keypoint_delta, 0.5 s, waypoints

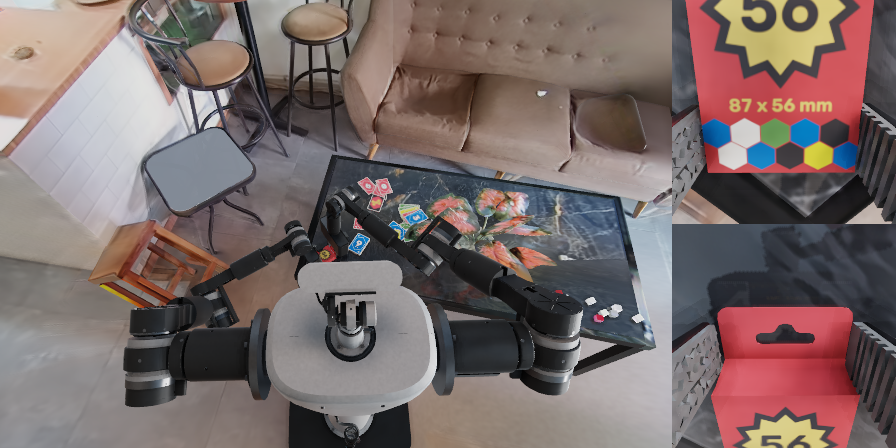R -40 1272 706, -1 100 -1, 51 0 -86, 58. L -119 1266 658, 16 98 10, 52 0 -86, 61. Camera 1290, -2 84 54, 100 3 0

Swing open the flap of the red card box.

R507491504493500514509501488 L499502500477500533519500463
